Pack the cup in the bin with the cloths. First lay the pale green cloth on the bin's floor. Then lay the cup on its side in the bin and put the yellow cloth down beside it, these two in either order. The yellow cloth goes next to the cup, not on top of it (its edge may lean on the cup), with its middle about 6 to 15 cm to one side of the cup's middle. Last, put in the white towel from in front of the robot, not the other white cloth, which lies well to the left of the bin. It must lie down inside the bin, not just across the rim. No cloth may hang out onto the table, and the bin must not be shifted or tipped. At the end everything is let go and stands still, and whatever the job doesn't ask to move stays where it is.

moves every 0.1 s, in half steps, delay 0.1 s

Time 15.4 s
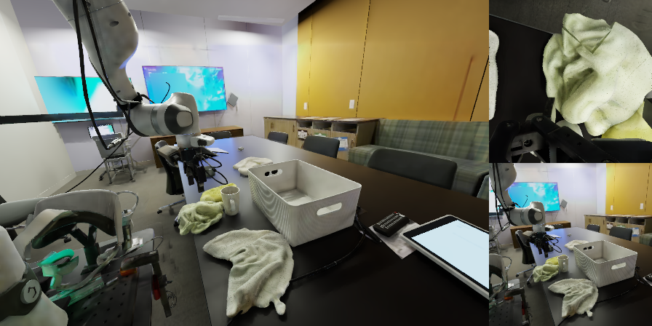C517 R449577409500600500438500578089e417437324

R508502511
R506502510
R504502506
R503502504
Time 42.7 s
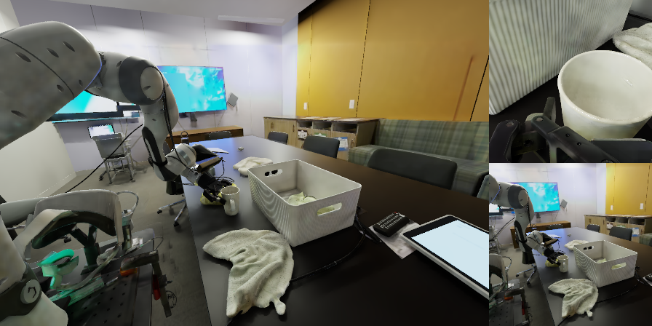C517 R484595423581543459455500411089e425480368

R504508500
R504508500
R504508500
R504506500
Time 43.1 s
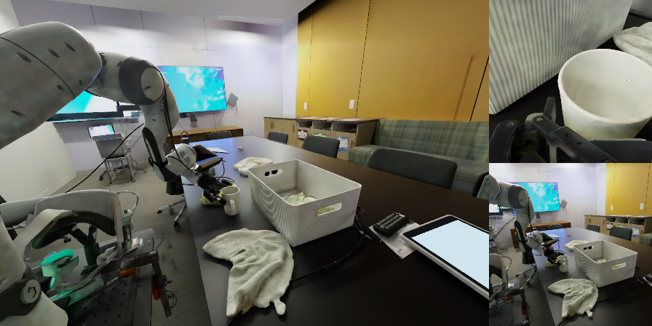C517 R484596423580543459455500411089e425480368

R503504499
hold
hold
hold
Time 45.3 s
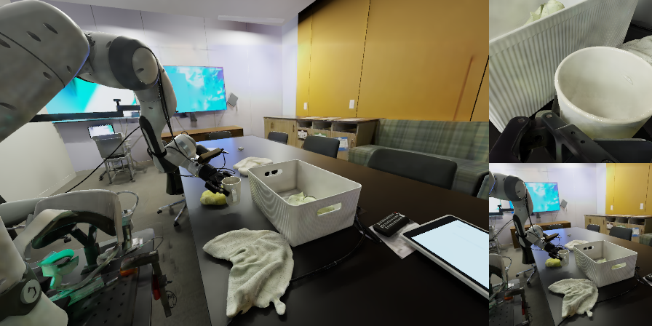C517 R487582422581545461455504411077e425470362

R508376428494502504490
R507386429494500504490
R502414447494500504490
R497440462495500504490
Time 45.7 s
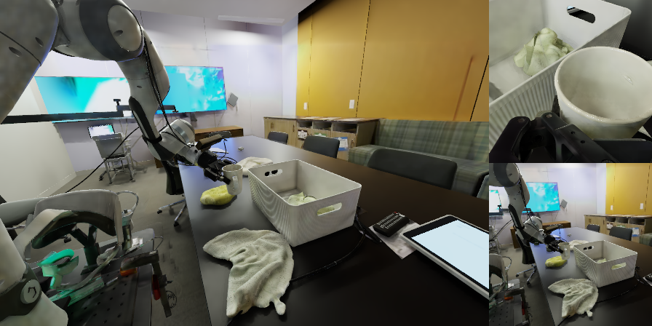C517 R489567415581544460454503411077e424459354

R493462474495500504490
R494476481495500506490
R497478485495500506490
R497476487495500504490
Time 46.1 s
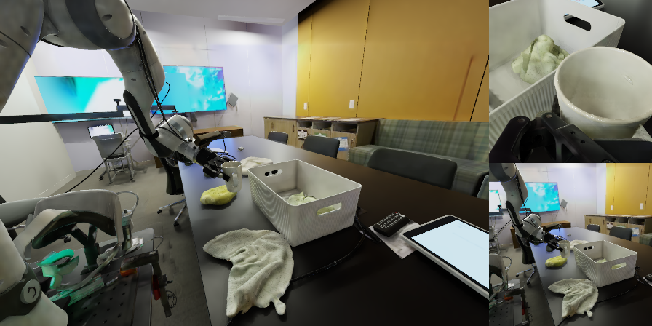C517 R489564412581544460454502411077e422455351

R498476490
R499480493
R498488495
R499496497
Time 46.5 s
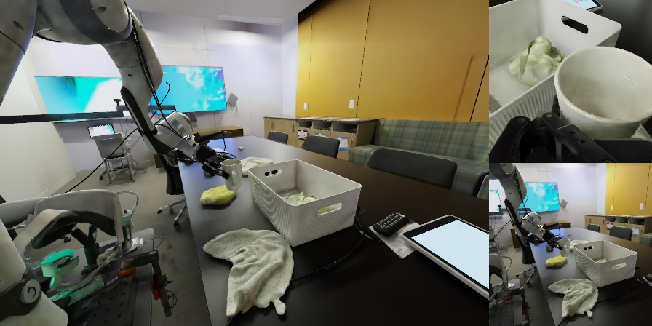C517 R489561411580544459454501411077e422453349

hold
R501506503
R501506503
R501504503
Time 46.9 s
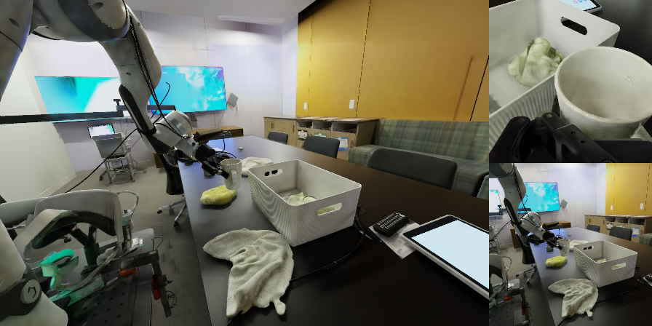C517 R489561410580544459454500411077e422452348

R503504504
R503504504
R503504504
R501504503
R501504503
R512492490507508499490
R523480478513514500490
R541460456523526498490
R553438440532534499490
R559428438538538497490
R559426442539540498490
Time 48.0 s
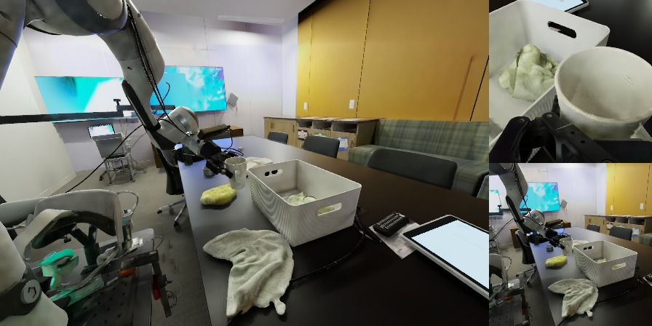C517 R495558405574549454444508418077e423450345

R551436452540540496490
R545448465540540496490
R544460480540540496490
R543466491540542496490
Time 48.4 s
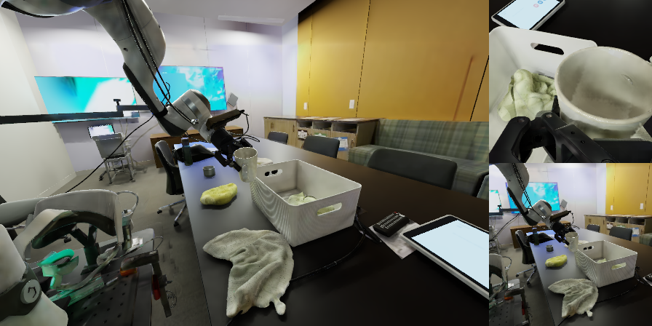C517 R504549398565558450429522434077e424446337

R545472500540542496490
R546476508540542496490
R545480514540542496490
R545484518539544495490
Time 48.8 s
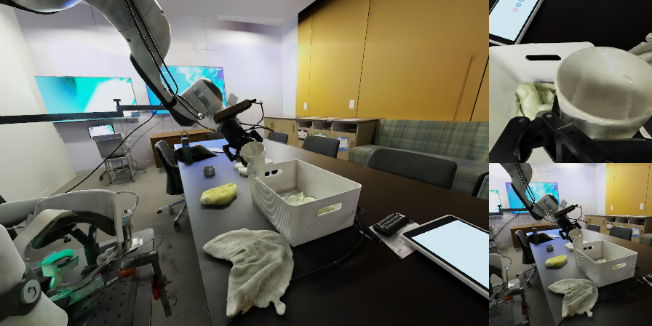C517 R510545397555567450417534455077e426445335

R545490526538544497490
R546496533538544497490
R547502540539544498490
R548504543539544498490
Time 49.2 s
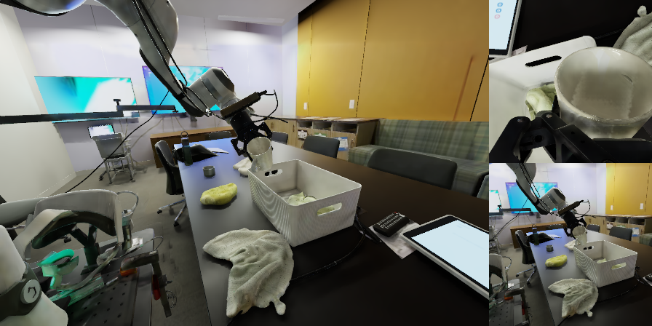C517 R516543399545576453411541480077e429446334

R548506547539544498490
R548506547538544497490
R548508551538544497490
R547510553538546497490
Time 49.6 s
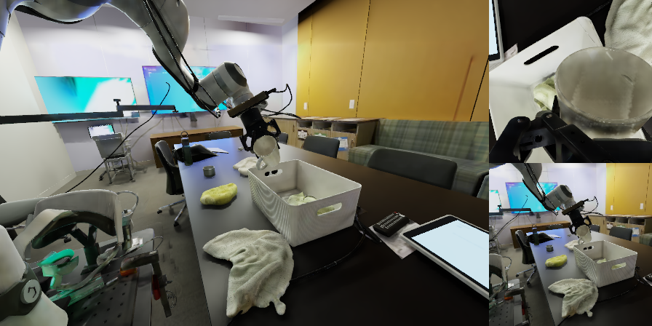C517 R522543403537584461410542507077e433449335

R549510554538546497490
R549510554538544497490
R549508554538544497490
R549508554537544499490
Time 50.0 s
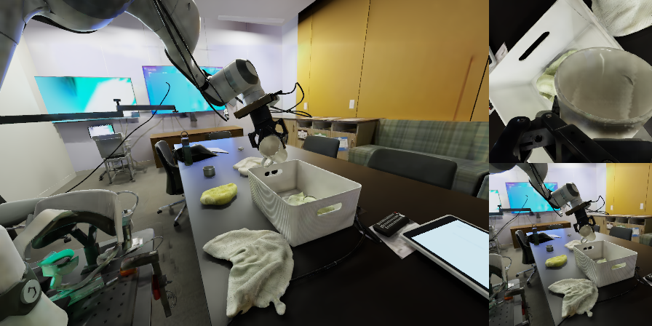C517 R528543409530591470415539534077e438453337

R547508553538544500490
R549508554538544500490
R549512554538544497490
R549514554538546497490
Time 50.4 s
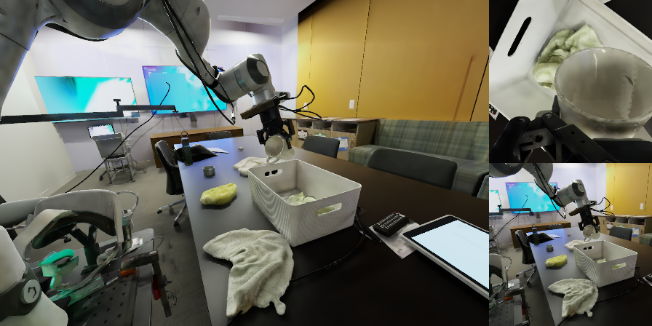C517 R534544415525595483424530558077e442456337

R546518555537546499490
R544522554537544499490
R546528555537544499490
R547534553537544499490
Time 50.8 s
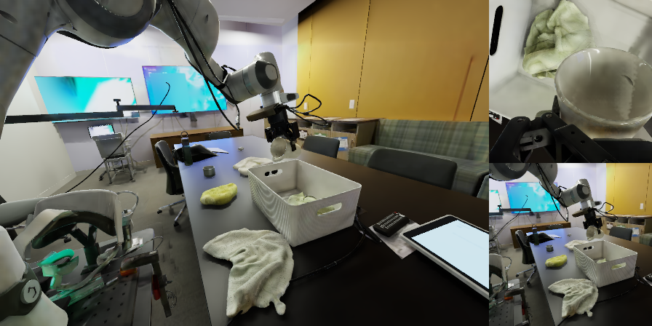C517 R540546422523597496439518577077e446459337

R547550553538544500490
R547564553538544500490
R538582544530536499490
R529594535523528498490
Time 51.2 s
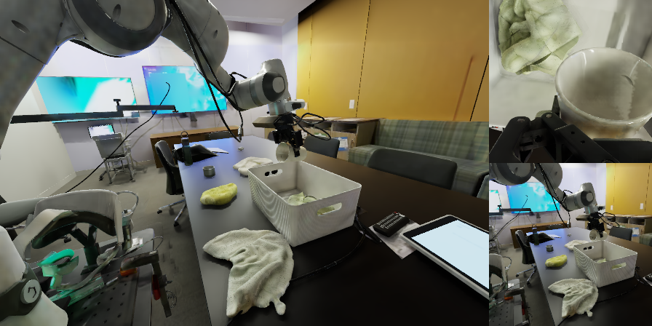C517 R546553428524597509456502590077e449464338

R520600531518522500490
R512578524513516500490
R505578516507512499490
R503578511503508499490
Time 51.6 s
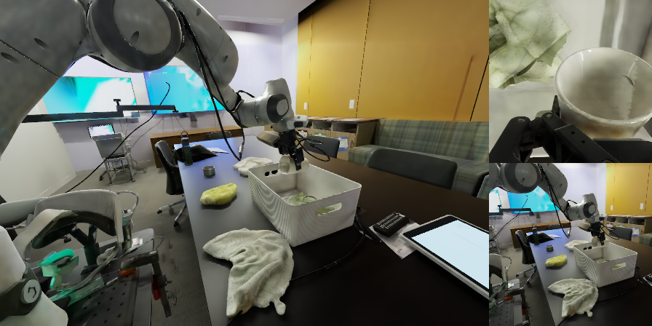C517 R549566431525596516465494594077e453470340

R502588510501506498490
R500574509
R500580509
R501584512
